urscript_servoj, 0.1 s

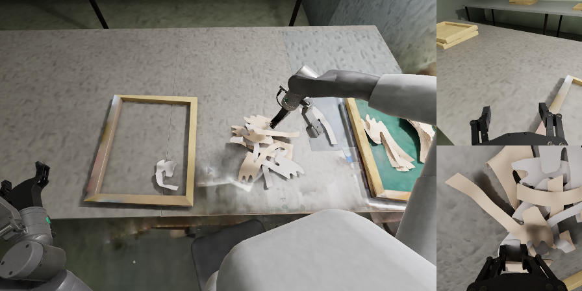R joints 109 46 -129 -83 -67 -59 2, 477 -277 104, 10 9 -99, -45 89 4, 21. L joints 5 25 -36 -131 -41 61 16, 440 492 298, 90 36 -25, 37 -93 0, 72. Camera 131 74 791, 43 -14 -89, -31 -95 0
servoj([1.9096, 0.8019, -2.2475, -1.4519, -1.1744, -1.0270, 0.0301]) # right
rq_move(182) # right
servoj([0.0791, 0.4306, -0.6350, -2.2917, -0.7111, 1.0680, 0.2753]) # left
rq_move(0) # left

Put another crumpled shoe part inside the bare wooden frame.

servoj([1.9253, 0.8060, -2.2439, -1.4561, -1.1728, -1.0364, 0.0295]) # right
rq_move(255) # right
